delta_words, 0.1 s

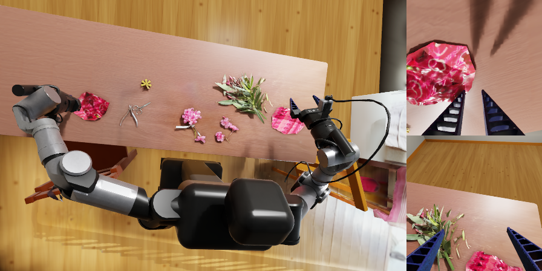R 577 909 101, -11 60 79, 99 0 13, 103. L -380 1091 102, 3 99 13, -89 -3 45, 29. Camera 1141, 16 98 -6, 99 -16 0

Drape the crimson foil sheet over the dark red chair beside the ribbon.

L down 9 near 1 tipaway 0 open 1
